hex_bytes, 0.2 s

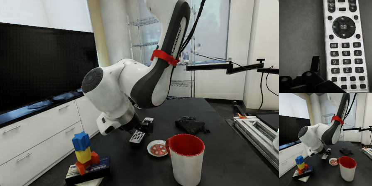R -37 328 496, 24 81 53, 93 -3 -38, 76. Camera 357, -4 29 96, 99 12 0

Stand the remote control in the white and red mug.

8017FF8177F97F87F622A
